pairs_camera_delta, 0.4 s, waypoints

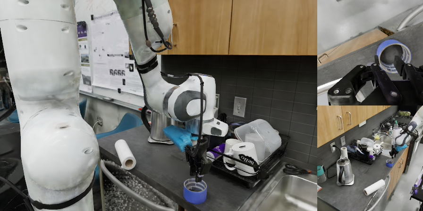R 126 239 704, -1 97 25, -33 -24 91, 36. Camera 520, -1 -97 -25

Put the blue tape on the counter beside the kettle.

position x=+24 y=+33 z=+7 rotation rx=-0.2 ry=+1.4 rz=-0.7 grip=-1
